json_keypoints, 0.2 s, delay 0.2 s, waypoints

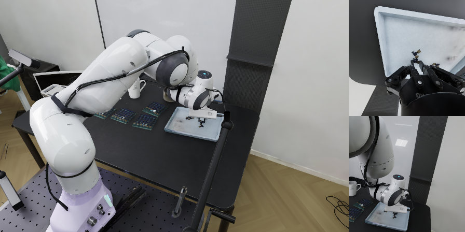R 684 -186 29, 25 4 -97, -20 98 -1, 25. Camera -285 -437 862, 71 31 -63, 39 -92 -1
{"arm": {"points": [653.4, -190.7, 145.0, 688.4, -207.4, 29.2, 679.5, -163.7, 28.8]}}

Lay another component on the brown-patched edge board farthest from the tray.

{"arm": {"points": [647.2, -189.8, 154.3, 678.7, -193.8, 38.1, 674.8, -173.9, 38.2]}}
